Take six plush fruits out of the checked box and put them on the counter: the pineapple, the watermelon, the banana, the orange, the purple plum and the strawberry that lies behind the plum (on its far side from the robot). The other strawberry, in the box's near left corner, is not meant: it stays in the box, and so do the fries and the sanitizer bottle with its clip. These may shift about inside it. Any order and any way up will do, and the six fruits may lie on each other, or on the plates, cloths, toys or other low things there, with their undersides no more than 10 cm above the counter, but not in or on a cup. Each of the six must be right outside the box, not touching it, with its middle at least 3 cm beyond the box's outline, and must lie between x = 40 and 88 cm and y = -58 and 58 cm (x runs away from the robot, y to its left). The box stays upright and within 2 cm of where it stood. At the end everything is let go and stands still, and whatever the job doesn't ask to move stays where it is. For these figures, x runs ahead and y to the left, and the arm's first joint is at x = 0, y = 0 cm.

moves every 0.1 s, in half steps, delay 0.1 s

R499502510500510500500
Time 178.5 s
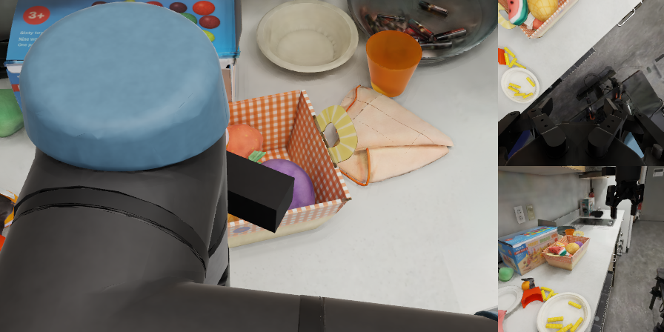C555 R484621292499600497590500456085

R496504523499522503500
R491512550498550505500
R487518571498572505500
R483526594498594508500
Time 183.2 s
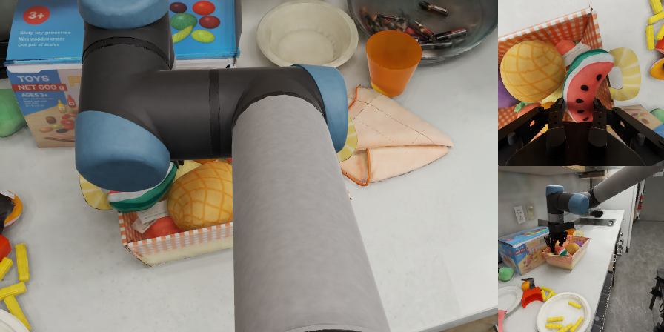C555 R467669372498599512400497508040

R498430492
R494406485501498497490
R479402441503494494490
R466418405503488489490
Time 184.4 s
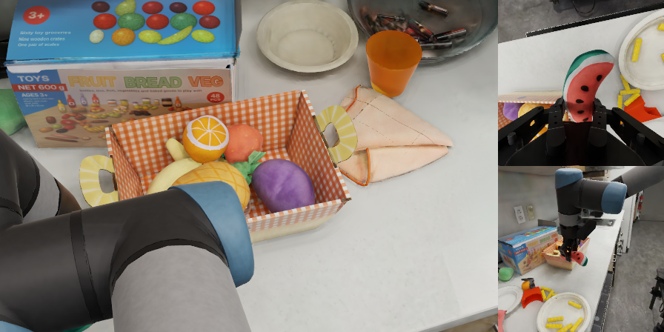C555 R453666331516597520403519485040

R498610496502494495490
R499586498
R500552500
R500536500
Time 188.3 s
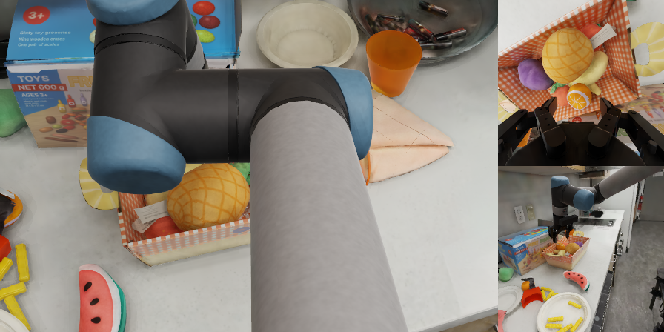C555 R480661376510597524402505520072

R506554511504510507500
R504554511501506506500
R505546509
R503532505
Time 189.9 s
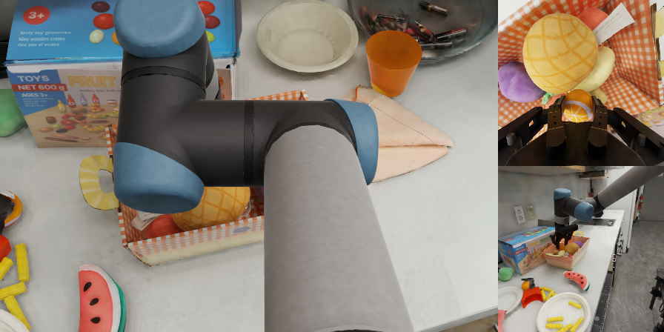C555 R482669378508597524403501524043

R521400459
R548402414496500502490
R568428383495500503490
R582466354492500502490
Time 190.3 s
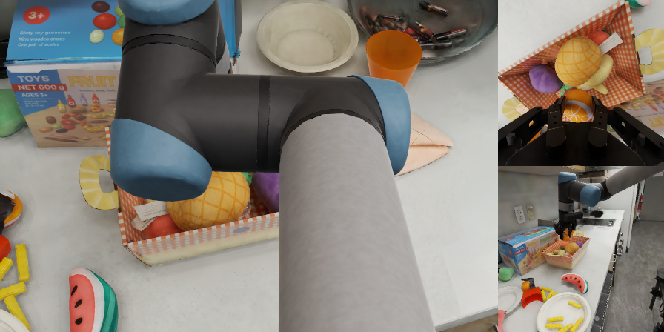C555 R489654366507597522403501525042

R584486353492500502490
R575536367490500503490
R566572384490500503490
R540620428492500502490
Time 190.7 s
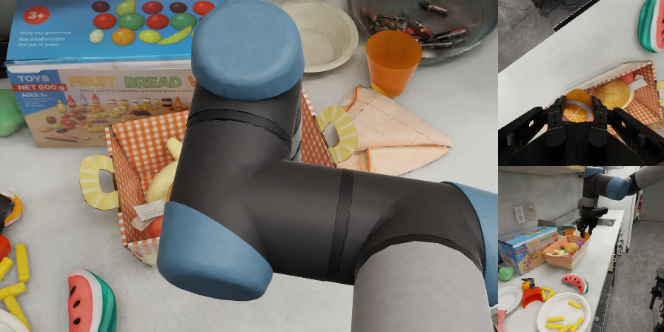C555 R503658342505598517403501525042

R522640458
R505628488
R502602492
R500560500
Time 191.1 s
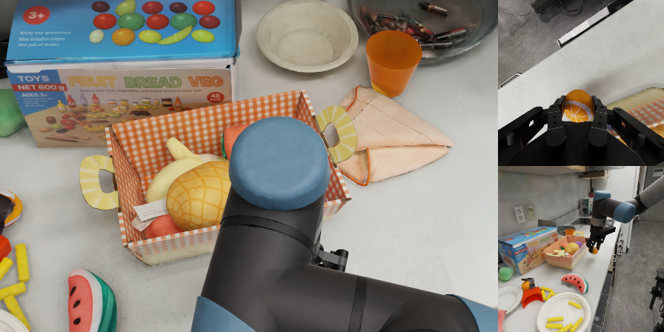C555 R506680337505599516403501525042

R499544498
R499520498498498501524
R499512498498498501524
R499504498498500501524
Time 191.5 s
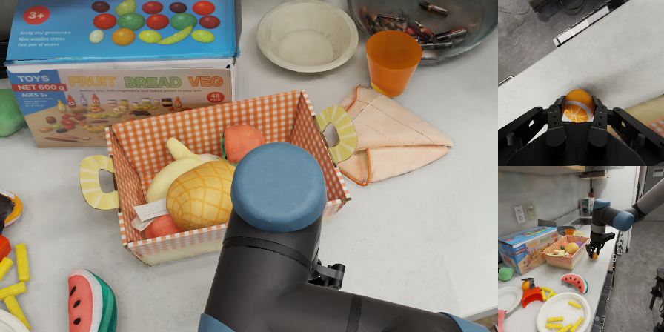C555 R506685337505599515403501524049

R499502498498500501517
hold
hold
hold
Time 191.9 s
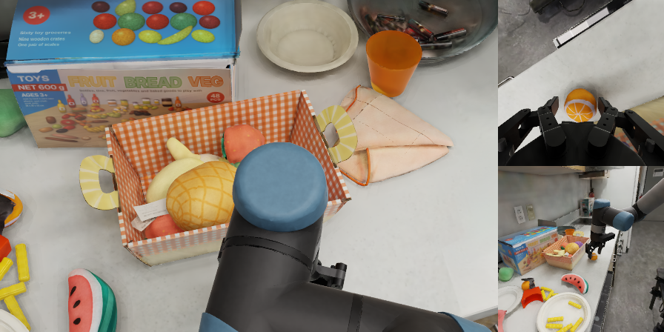C555 R506685336505599515403501524066

hold
R500484500
R499470498
R497426499501496502500
R497394499502494504500
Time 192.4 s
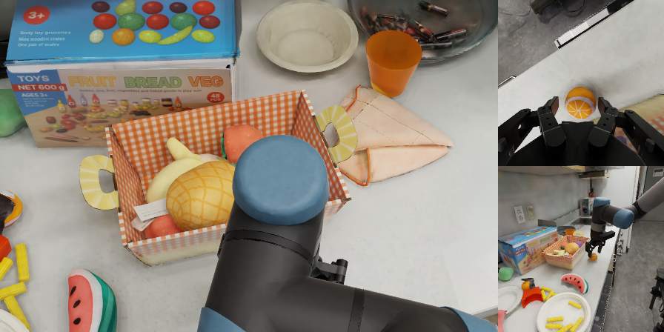C555 R505682336504599514403501524066

R493372524502486508500
R488376545501480511500
R480412593502472515506
R476446623502468517506
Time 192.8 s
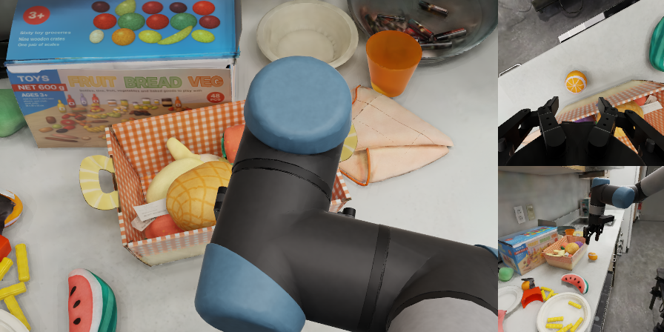C555 R503659343496599515401494513067

R473486650501466518506
R471500651501466518500
R473512638499472514500
R476516623500478512500
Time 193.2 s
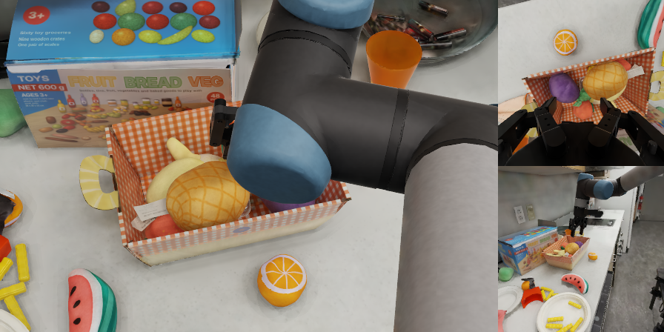C555 R500658367484598514401485495073

R482518583499486507500
R487518555500492504500
R491510521
R493504508
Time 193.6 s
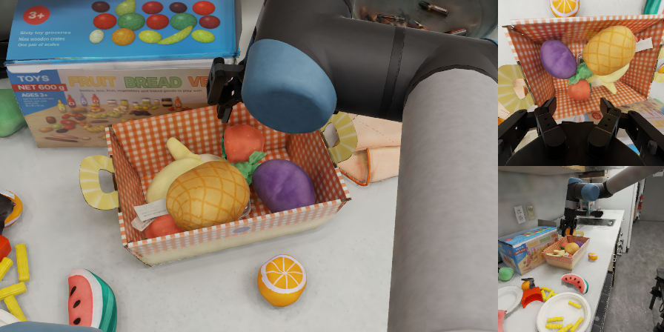C555 R497661382479597512403480487073

R495500498
R495500498
R496500500
R496500500
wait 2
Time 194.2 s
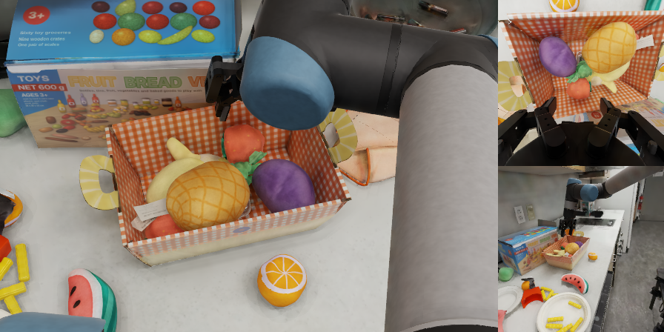C555 R497661382479597512403480487073

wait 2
R496516500
R492534502501500497500
R487562505499500494500
R486580508498502492500
R486576508
